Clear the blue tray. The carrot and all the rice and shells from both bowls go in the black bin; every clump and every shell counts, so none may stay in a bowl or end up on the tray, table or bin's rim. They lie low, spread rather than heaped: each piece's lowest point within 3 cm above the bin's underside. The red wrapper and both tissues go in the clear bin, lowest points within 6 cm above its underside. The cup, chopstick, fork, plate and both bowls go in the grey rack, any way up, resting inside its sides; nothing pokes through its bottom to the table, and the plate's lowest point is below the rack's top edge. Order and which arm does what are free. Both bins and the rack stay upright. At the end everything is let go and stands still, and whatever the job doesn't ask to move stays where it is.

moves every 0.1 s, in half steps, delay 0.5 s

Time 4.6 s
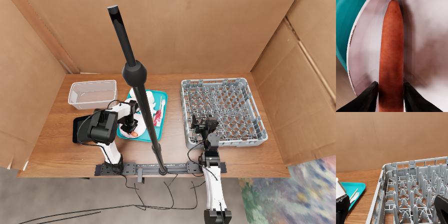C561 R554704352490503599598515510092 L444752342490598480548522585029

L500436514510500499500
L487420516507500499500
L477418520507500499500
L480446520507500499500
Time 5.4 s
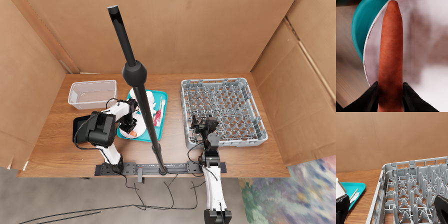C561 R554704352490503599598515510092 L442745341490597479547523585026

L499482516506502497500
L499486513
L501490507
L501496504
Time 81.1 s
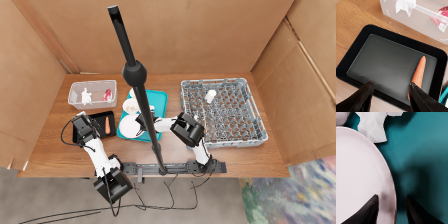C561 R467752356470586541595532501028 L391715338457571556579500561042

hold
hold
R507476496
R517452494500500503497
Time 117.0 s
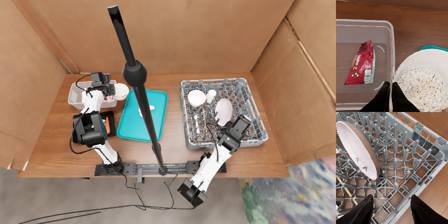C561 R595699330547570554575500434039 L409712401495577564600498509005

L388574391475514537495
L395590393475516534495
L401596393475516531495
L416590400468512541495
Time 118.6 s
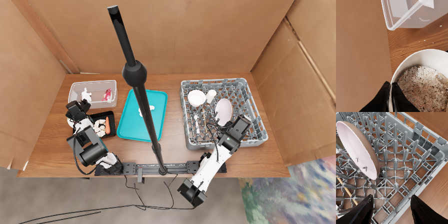C561 R595699330547570554575500434039 L358717361426548546548587487005

L518554467460488528495
L520554469460490526495
L520554469460490526495
L518554470460490526495
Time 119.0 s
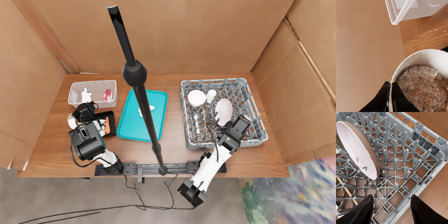C561 R595699330547570554575500434039 L360718360413530539523595479005

L517556475460490523495
L514556475462492513495
L511548477466492506495
L504530482477494503496
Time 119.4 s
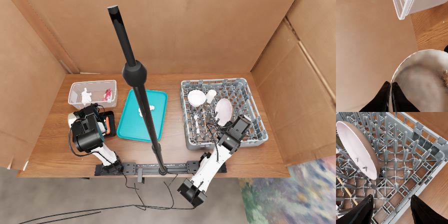C561 R595699330547570554575500434039 L362718360408516536507597475005

L497518489486496500496
L499524490487498499496
L500524492490498496496
L501524490490498496496
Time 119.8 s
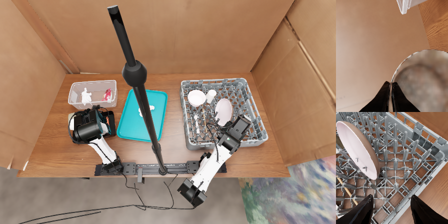C561 R595699330547570554575500434039 L363718359406505533494594468005

L500524489493496496496
L500522489493496496496
L500522489493496496496
L501520490494498497496
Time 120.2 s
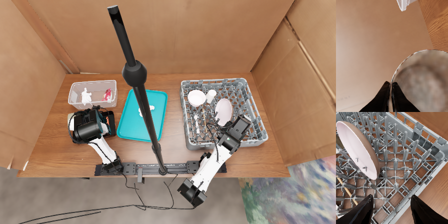C561 R595699330547570554575500434039 L363717359406504533492593464005

L500516492
L501516493
L501516493
L500514494
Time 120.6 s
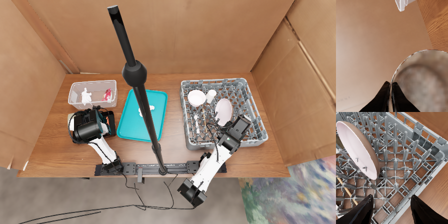C561 R595699330547570554575500434039 L363718359406505533492592463005

L500508497
hold
hold
hold
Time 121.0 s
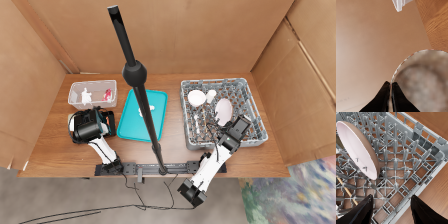C561 R595699330547570554575500434039 L363719359406506532493592462005

L506468506511498491496
L510434513521500484496
L516400516535500482496
L520378523547498482496
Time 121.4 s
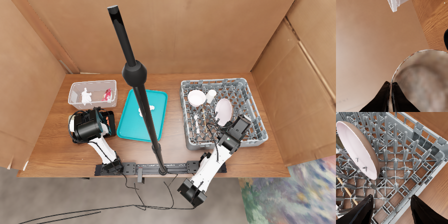C561 R595699330547570554575500434039 L363720358406507532493592461005

L534396525542502477496
L545408528541504473496
L559412525538504473496
L572412524537502472496
L598424524535504470496
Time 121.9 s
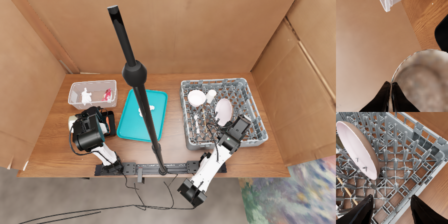C561 R595699330547570554575500434039 L364718357407519531505590458005

L615434521534504469496
L639448522531508460496
L653456525530510453496
L661466531525508449496
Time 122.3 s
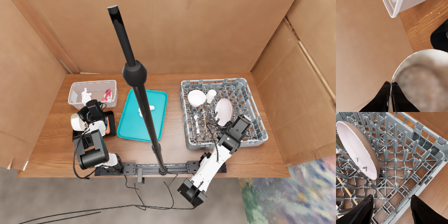C561 R595699330547570554575500434039 L374711357413537533523589461005

L666480532520506446496
L668484529517504443496
L674488524514504441496
L677482521514504438496
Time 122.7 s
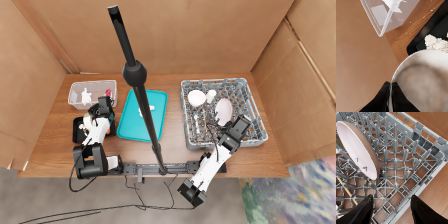C561 R595699330547570554575500434039 L393710358423553537535582456005

L680480518511506438496
L680482512507508436496
L681484508501510436496
L685482510500514435496
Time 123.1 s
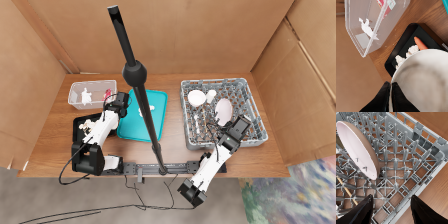C561 R595699330547570554575500434039 L419710360441570541550571450005

L691480512498516434496
L692478508496518436496
L690478502493520436496
L689478497490520439496
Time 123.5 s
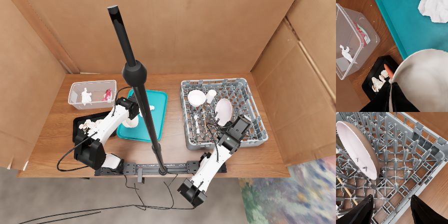C561 R595699330547570554575500434039 L447709362466582545564555447005

L688476493489522441496
L689474491490522442496
L687474488490522442496
L685472487489522443496
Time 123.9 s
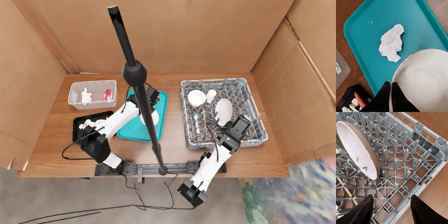C561 R595699330547570554575500434039 L475708365496589546573534440005

L682472484487524448496
L684472483486524449496
L682470481487524451496
L665490478489522455496
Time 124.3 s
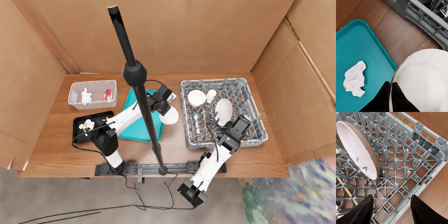C561 R595699330547570554575500434039 L503708367526587543573512432005

L646510476489520460496
L588552472490514479496
L544580470492508494496
L514570472493504501496
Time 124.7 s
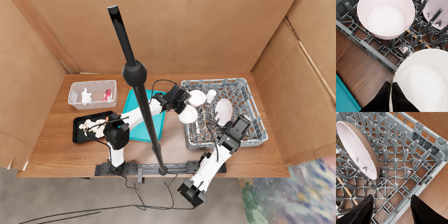C561 R595699330547570554575500434039 L532708368551578536566492425005

L508556475494504503496
L508528480500506503496
L510508484504506501496
L511500486504506501496
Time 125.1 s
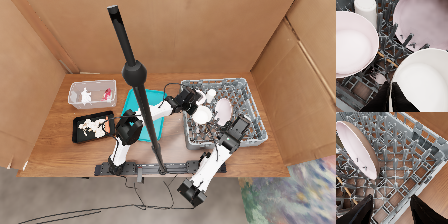C561 R595699330547570554575500434039 L551714368566568531558479421005

L511500483503506503496
L511500483503506503496
L511500483501506501496
L510500484501506501532
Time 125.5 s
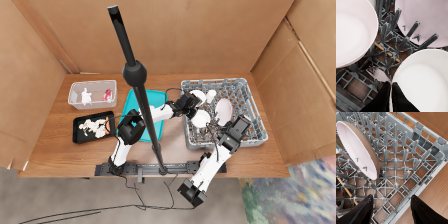C561 R595699330547570554575500434039 L551722367566569529558478422005

L507500487501506501532
L504500493501504501520
hold
hold
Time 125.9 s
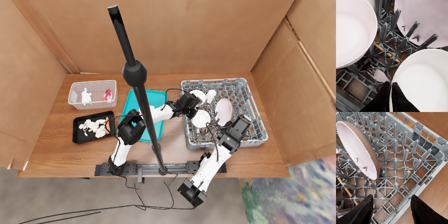C561 R595699330547570554575500434039 L551723367566569529558478421005

hold
hold
hold
hold
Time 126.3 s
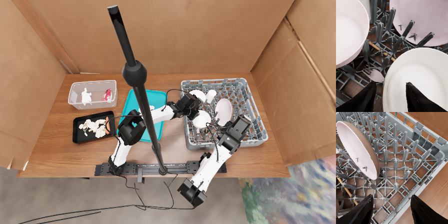C561 R595699330547570554575500434039 L552723365566569528556479420035

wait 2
L496452501504500496500
L492408503506500492500
L480366506508504489500
L473324513513506484500
L429348523514514494509
L387396537513520507509
L356458546510524521514
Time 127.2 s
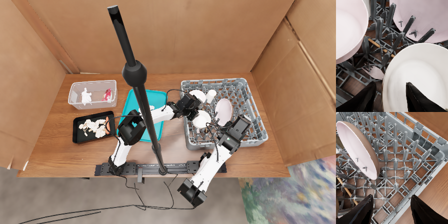C561 R595699330547570554575500434039 L551724364564572527556480420035

L353490546511530528510
L353518548510532535514
L352534553510534541510
L360530550510534538513
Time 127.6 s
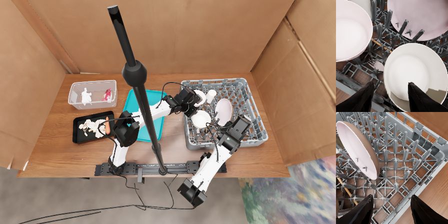C561 R595699330547570554575500434039 L543710364562575524554482418042

L367534543507534541509
L361534543507534541514
L353532551509534542510
L342536557509532542513
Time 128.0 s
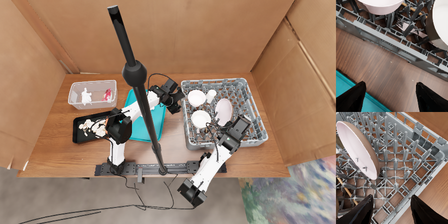C561 R595699330547570554575500434039 L516715370545588514548490413060

L337542555506532545509
L367558546504528535507
L395570537506522525500
L434562521503514514500
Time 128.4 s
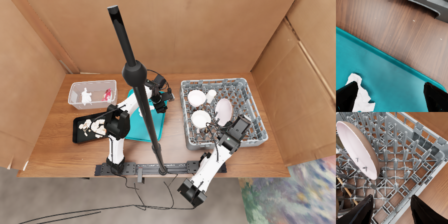C561 R595699330547570554575500434039 L493722374525596507535498406078

L453554502496508510500
L470534499497504506500
L479520499
L480512497
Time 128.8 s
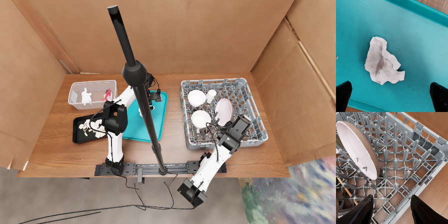C561 R595699330547570554575500434039 L471729382507599507522506403090

L482512499
L483512497
L483510497
L486508497
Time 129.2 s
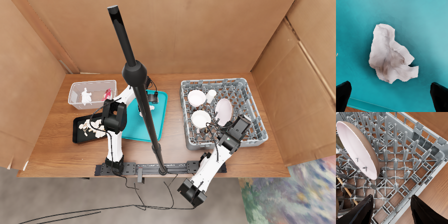C561 R595699330547570554575500434039 L466735384503600508516507402091

L492504500
hold
hold
hold
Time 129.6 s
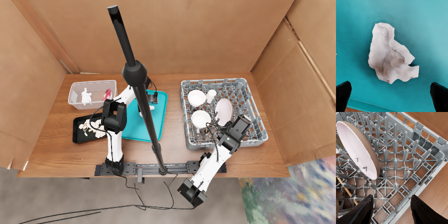C561 R595699330547570554575500434039 L465736384503600508515507401091

hold
L496518501499496499500
L493536501497492500500
L492562500496492499500
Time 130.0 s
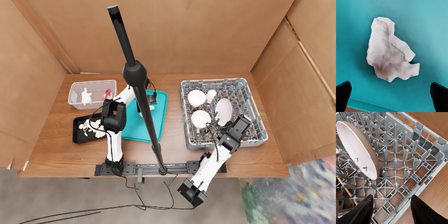C561 R595699330547570554575500434039 L464737384503600507517506402091

L493582499494492500500
L494582494494494500500
L499572493494496500500
L500546494
L500530497
L501512499500498500500
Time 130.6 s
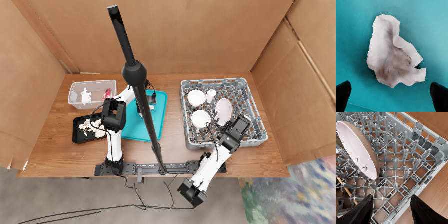C561 R595699330547570554575500434039 L463743385503600508518508402091

L503504500501500501500
L503504500
L503504500
L503504500500500500460
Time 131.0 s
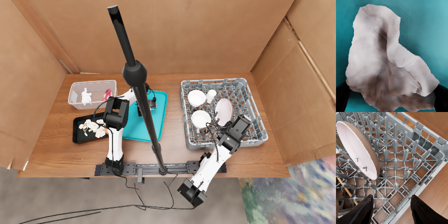C561 R595699330547570554575500434039 L462754385503600507519506402091

L503504500500500500460
L504502501500500500460
L503502497499500501460
L500506494499500501460
L500508492496500501460
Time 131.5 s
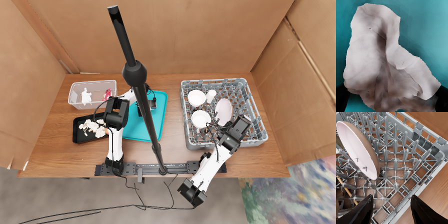C561 R595699330547570554575500434039 L463754385503600506519506402071

L500508492496500501460
L500506492496500501460
L503466500501500501490
L504426507506500500490
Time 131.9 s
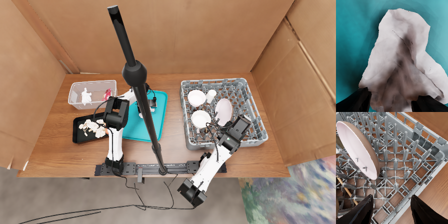C561 R595699330547570554575500434039 L463754386504600508519508402043

L493406513506500500490
L487390530511500497490
L494398540517500494490
L494414540520500494490
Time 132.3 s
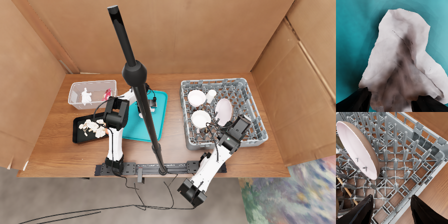C561 R595699330547570554575500434039 L463754385503600508519507402043

L496430535520500494490
L499438533518502493490
L501438533518502493490
L501438533518500493490
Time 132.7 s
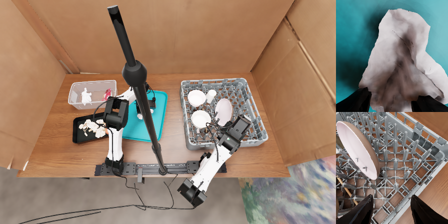C561 R595699330547570554575500434039 L461749381499600499519499402043

L501438533520500494490
L501438533520500494490
L501444530517500494490
L501464518510500496490
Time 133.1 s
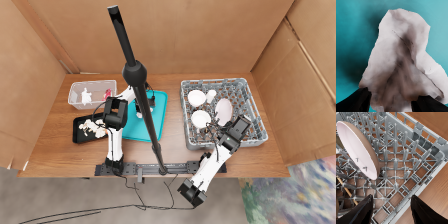C561 R595699330547570554575500434039 L460747382500600499519499402043

L500488506
L500504497
L501506499
L501504499
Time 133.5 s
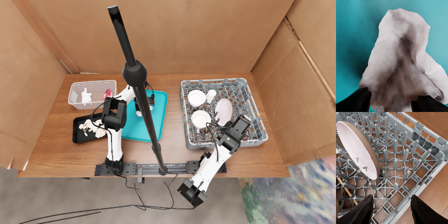C561 R595699330547570554575500434039 L460742385501600504520504402043

L501504499
L501504499
L503504500
L503504500
